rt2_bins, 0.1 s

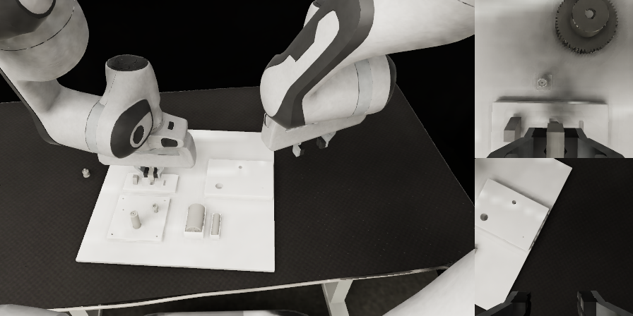R 425 -179 171, 0 0 -100, 34 -94 0, 38. L 492 143 44, 0 0 -100, -12 -99 0, 12. Camera -122 3 726, 69 -5 -73, -7 -100 0

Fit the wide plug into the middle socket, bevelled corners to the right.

0 128 128 128 128 128 128 123 128 128 128 128 128 128 255
